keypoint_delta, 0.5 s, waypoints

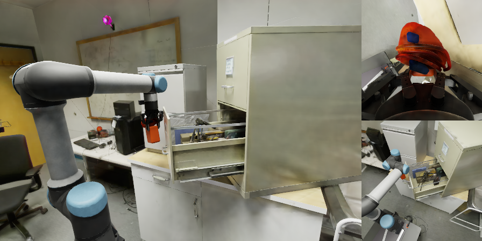R -175 270 983, -1 100 0, 83 0 56, 53. Camera 592, -1 24 97, 100 5 0

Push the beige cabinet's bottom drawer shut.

R535500506533500522469500479
